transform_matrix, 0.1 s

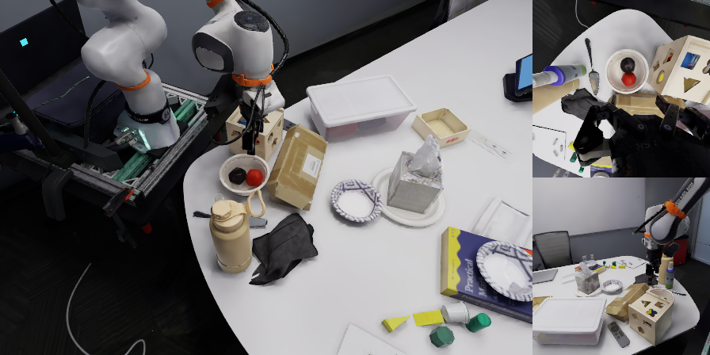R 369 -9 180, 0 -1 -100, -19 98 -1, 87. Camera 662 -571 834, -26 56 -79, 91 42 0
matrix: -0.983 -0.185 -0.002 0.369 -0.185 0.983 -0.006 -0.009 0.003 -0.005 -1.000 0.180; gripper: 0.087

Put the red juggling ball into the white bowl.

matrix: -0.983 -0.186 -0.003 0.368 -0.186 0.983 -0.006 -0.009 0.004 -0.005 -1.000 0.181
